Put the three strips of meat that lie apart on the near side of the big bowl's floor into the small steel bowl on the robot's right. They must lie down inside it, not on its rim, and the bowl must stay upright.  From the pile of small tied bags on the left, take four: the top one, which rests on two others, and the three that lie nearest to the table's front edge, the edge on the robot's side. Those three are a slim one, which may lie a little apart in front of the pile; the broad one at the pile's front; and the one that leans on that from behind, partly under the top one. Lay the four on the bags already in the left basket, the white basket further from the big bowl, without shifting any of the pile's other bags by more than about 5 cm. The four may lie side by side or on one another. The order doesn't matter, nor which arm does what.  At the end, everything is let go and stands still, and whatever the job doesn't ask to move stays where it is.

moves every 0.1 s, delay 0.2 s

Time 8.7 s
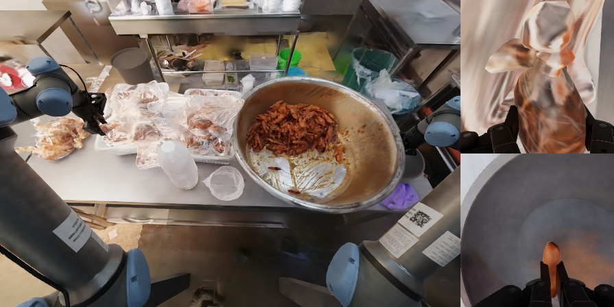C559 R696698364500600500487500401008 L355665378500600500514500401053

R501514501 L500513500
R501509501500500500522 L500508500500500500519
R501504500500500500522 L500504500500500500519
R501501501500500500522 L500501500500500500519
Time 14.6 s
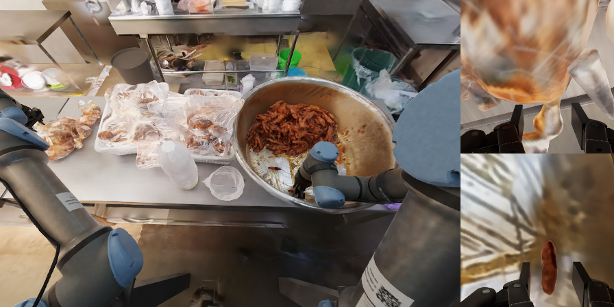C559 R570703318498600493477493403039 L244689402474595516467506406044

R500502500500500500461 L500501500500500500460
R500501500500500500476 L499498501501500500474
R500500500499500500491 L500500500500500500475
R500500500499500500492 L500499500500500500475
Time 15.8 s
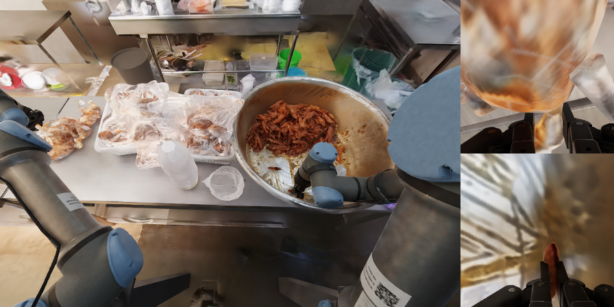C559 R570701318498600493477493403008 L244689402474595516467507406025

R505444502 L501462498
R518438506 L504456496
R529440510500499500492 L506453495
R546447515501498500492 L510450493
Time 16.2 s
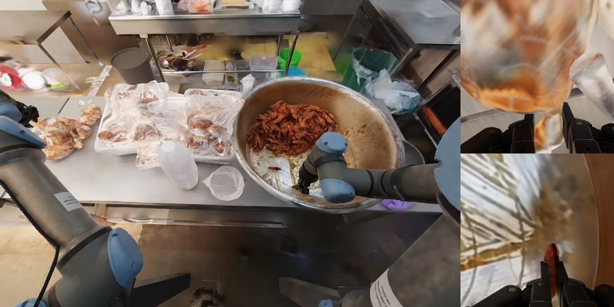C559 R572685319498600493477493403008 L245679401475595516467507406025

R556453518 L513448493
R564460520502499499492 L522448496
R565462521502499499492 L529448500501499499490
R565463520 L539450505502498498490
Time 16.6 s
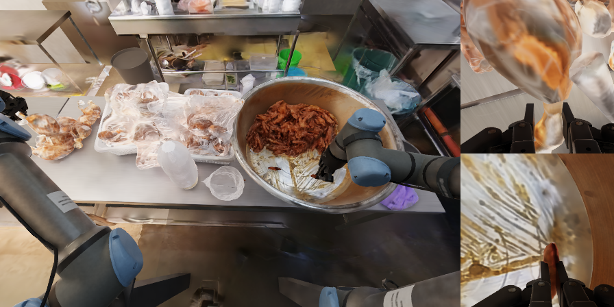C559 R594665325499600494479494402008 L251659399475595516467507406025

R566463521501498500492 L545450509503498497490
R565463521501498500492 L550452512503498497490
R566464521502498500492 L550452511502498497490
R567468520502498499492 L553457511502498497490
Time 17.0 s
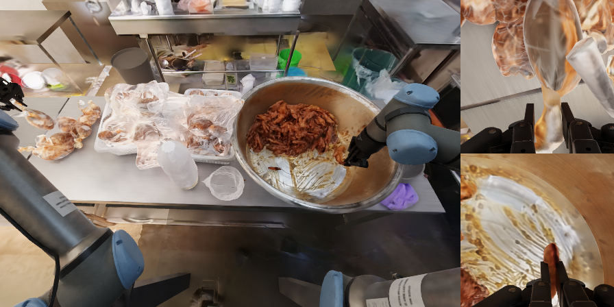C559 R615654332499600495481495402008 L265644401477596518469510406025

R569473521 L555460512503498497490
R571482522501498500492 L558468513503498497490
R573488522 L558472513503498497490
R574495522501498500492 L559480512502499497490
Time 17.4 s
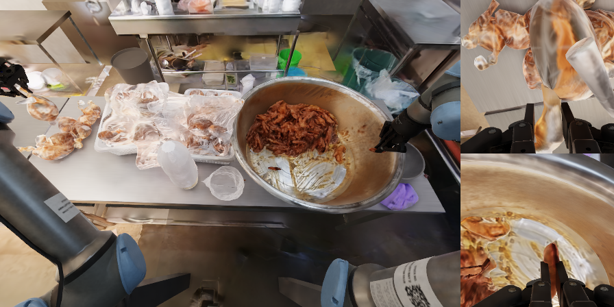C559 R640643340499600497483497402008 L285631405481596520472514405025

R574498522 L559485512502499497490
R574500522502498499492 L559492513502499497490
R574500522 L559496513502498497490
R572508522502498500492 L559499513502498497490
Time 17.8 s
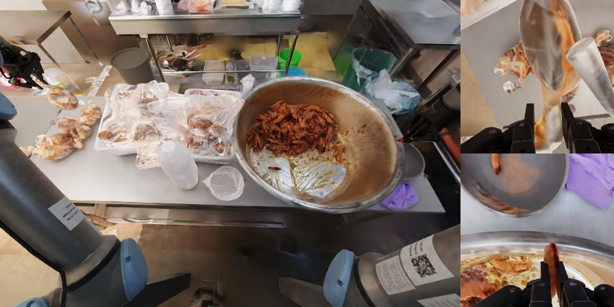C559 R670642349500600498485498401008 L309626411485596522474517405025

R570516522 L559500513502498497490
R553540516 L557502513503498497490
R537557511 L556504512503498497490
R516569504 L543514509
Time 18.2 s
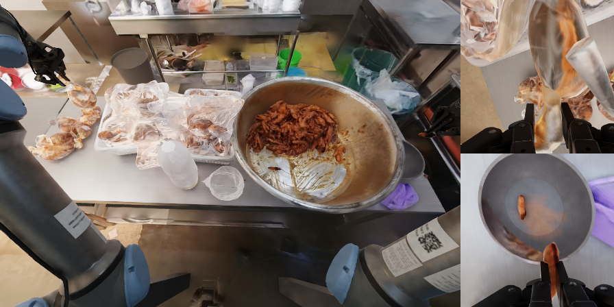C559 R692648355500600500487500401008 L328627415488596523477520405025

R507567502 L530523506
R500551500 L513525503
R500538500 L506522501
R500517500 L501512500
